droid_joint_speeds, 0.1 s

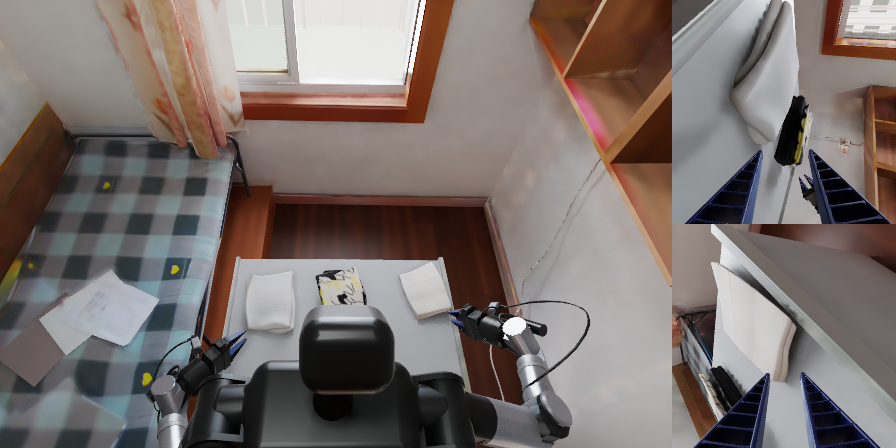R joints 0 -61 8 -74 -116 46 -77, 365 -418 68, 58 38 -72, -60 -40 -69, 30. L joints 19 26 15 -83 119 59 103, 297 294 84, 77 -56 -31, 30 -11 95, 46. Camera -118 -3 1355, 56 -1 -83, -1 -100 1

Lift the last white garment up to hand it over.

[-0.47, 0.29, 0.26, 0.43, 0.19, -0.03, -0.03, 0.69, 0.00, 0.00, 0.00, 0.00, 0.00, 0.00, 0.00, 0.57]
